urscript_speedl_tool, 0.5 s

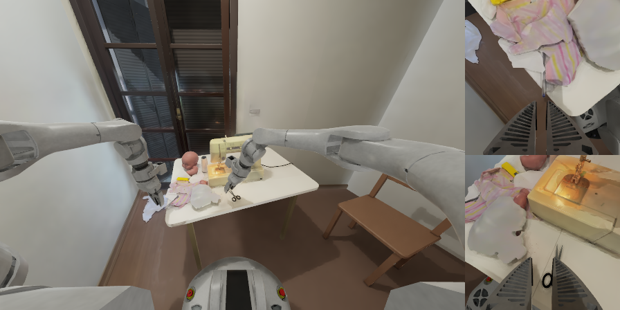R -19 528 581, -31 91 28, 73 4 68, 38. L -375 533 482, 3 100 6, 93 0 -38, 19. Base. Camera 592, 0 46 89, 100 0 0

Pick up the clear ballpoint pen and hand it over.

speedl(in_tool([0.029, -0.086, -0.064, 0.31, 0.26, -0.53]), a=5) # right
rq_move(170) # right
speedl(in_tool([0.000, 0.000, 0.000, 0.00, 0.00, 0.00]), a=5) # left
rq_move(216) # left
set_base([0.000, 0.000, 0.000])
